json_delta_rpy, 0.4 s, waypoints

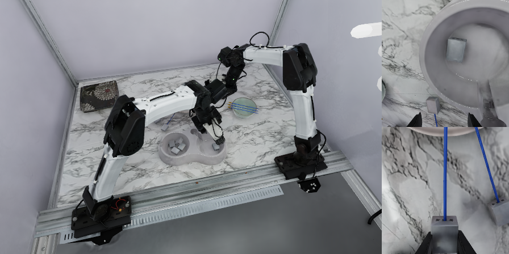R 400 -203 61, 4 23 -97, 96 -28 -2, 23. L 195 -63 101, 6 -30 -95, -17 94 -30, 45. Camera -263 151 768, 58 -16 -80, -27 -96 0

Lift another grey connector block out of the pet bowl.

{"right": {"position": {"x": 13.4, "y": -13.2, "z": -28.6}, "rotation": {"roll": -2.2, "pitch": -1.8, "yaw": 4.8}, "grip": 0.10}, "left": {"position": {"x": -27.9, "y": -4.7, "z": -21.3}, "rotation": {"roll": 10.4, "pitch": -0.4, "yaw": -3.8}}}
